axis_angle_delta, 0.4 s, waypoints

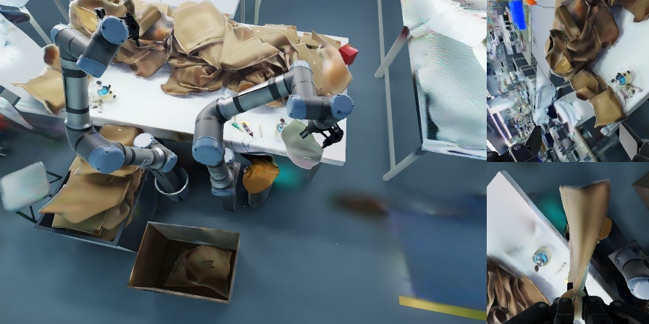R 27 -608 1246, 28 17 -94, -77 63 -12, 10. L 162 248 1495, 57 64 -52, -49 -24 -84, 88. Camera -621 -458 2162, 44 8 -89, 20 -98 1

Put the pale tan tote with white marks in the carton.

right position: -19.6 3.8 -5.7; rotation: 0.09 0.13 -0.99 13.5; gripper: 0.0
left position: 0.0 0.0 0.0
